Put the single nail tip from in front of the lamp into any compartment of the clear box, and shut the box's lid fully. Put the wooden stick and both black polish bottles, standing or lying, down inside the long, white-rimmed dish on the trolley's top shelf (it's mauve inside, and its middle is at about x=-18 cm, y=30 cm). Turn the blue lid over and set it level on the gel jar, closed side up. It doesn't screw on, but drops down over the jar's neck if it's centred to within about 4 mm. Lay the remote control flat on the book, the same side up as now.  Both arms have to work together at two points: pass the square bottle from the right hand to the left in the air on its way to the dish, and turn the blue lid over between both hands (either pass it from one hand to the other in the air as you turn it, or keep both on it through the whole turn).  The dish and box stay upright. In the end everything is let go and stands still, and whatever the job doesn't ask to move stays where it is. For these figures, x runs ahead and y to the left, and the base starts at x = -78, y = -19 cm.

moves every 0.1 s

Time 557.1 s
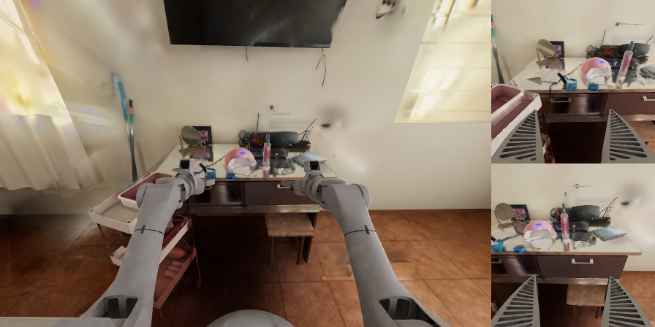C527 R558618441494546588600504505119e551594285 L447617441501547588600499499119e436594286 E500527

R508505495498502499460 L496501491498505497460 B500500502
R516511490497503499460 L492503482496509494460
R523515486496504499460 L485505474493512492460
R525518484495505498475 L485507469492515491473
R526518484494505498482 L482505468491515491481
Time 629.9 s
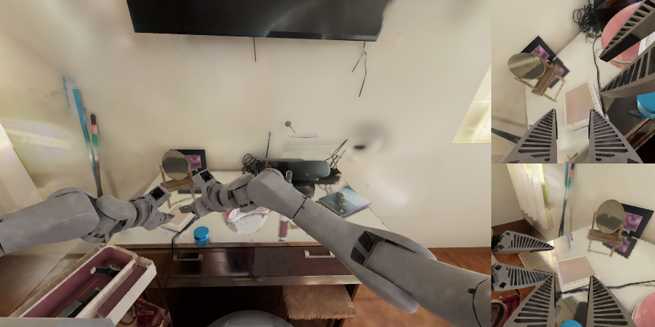C527 R443620399436556553564500577059e554585298 L419626399499563578574553459059e378541268 E500527

L502508493
L501505496
L501504496
L501504496
L501504496
L501503497
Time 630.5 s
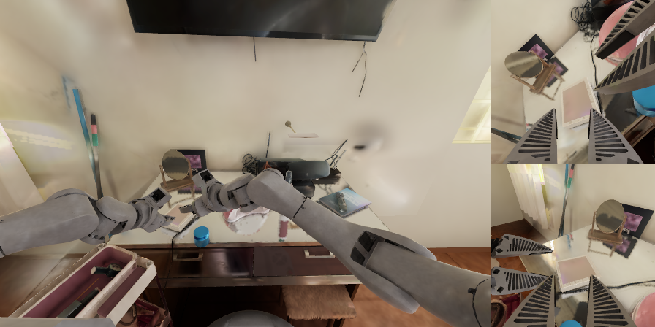C527 R443620399436556553564500577059e554585298 L420627398499563577574552458059e378542268 E500527

L500502498
hold
hold
hold
hold
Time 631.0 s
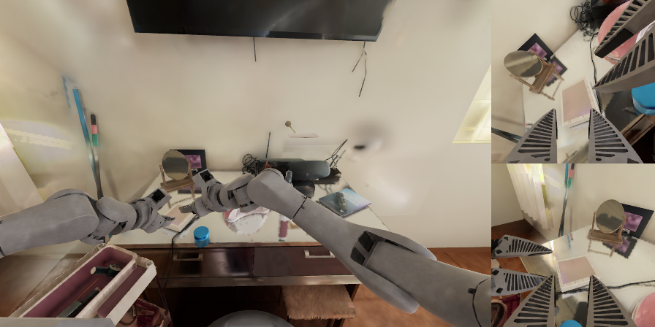C527 R443620399436556553564500577059e554585298 L420628398499564577574552457059e378542268 E500527

hold
hold
hold
hold
hold
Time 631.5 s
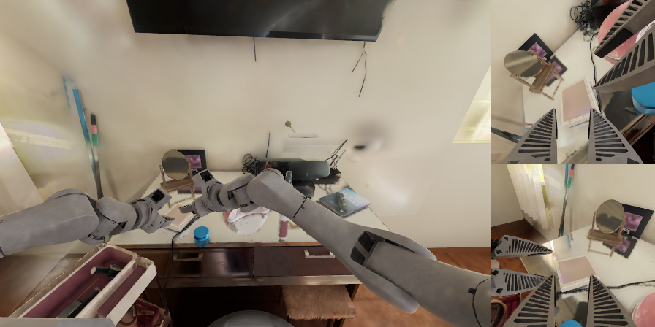C527 R443620399436556553564500577059e554585298 L420628398499564577574552457059e378542268 E500527

hold
hold
hold
hold
hold
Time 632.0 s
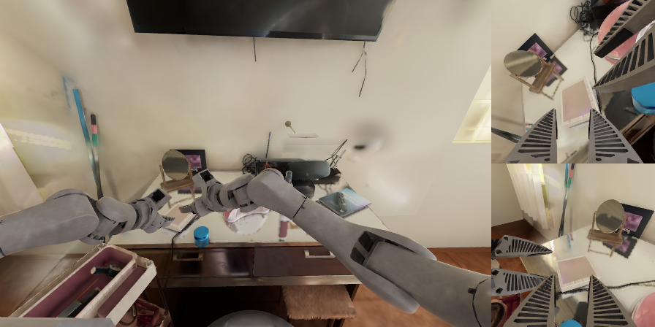C527 R443620399436556553564500577059e554585298 L420628398499564577574552457059e378542268 E500527

done
